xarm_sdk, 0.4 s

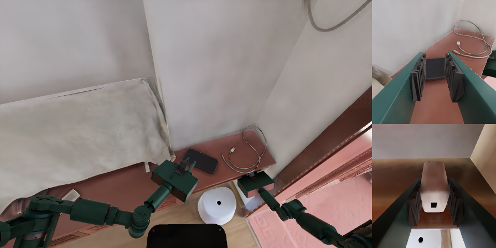R 461 -313 -100, 86 26 -44, 29 -96 0, 28. L 391 -20 134, 75 -50 -43, -56 -83 -1, 23. Base. Camera 63 -3 832, 61 0 -79, -1 -100 -1
right.set_servo_cartesian([461.0, -313.2, -100.1, -180.0, -63.6, 16.6])
right.set_gripper_position(298)
left.set_servo_cartesian([390.8, -19.7, 133.7, -179.1, -64.8, -34.8])
left.set_gripper_position(244)
base.move(0.0, 0.0, 0.0)

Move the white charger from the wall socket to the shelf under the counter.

right.set_servo_cartesian([463.1, -311.6, -100.5, -180.0, -63.6, 16.8])
right.set_gripper_position(0)
left.set_servo_cartesian([390.7, -19.8, 133.7, -179.1, -64.8, -34.8])
left.set_gripper_position(228)
